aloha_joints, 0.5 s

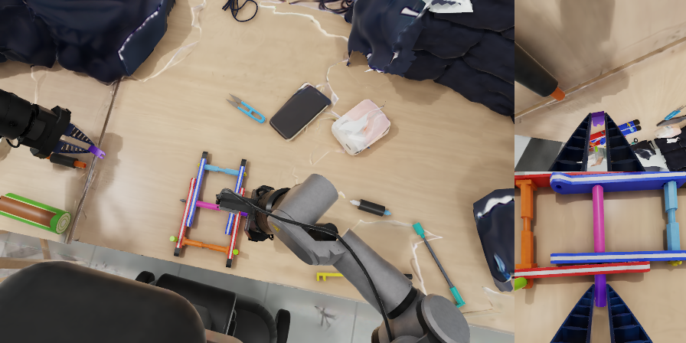R joints -35 -49 52 -111 120 -68 55, 278 -80 19, -2 36 -93, 100 5 0, 14. L joints -56 82 -88 -74 -34 -52 -132, 330 340 63, 3 -51 -86, 93 -30 21, 16. Camera 189 -120 911, 21 6 -98, 26 -97 0
[-0.978, 1.423, -1.541, -1.296, -0.587, -0.913, -2.305, 0.16, -0.613, -0.856, 0.906, -1.929, 2.088, -1.192, 0.956, 0.14]

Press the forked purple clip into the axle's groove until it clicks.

[-0.894, 1.406, -1.387, -1.427, -0.649, -0.933, -1.893, 0.00, -0.613, -0.856, 0.906, -1.929, 2.088, -1.192, 0.956, 0.00]
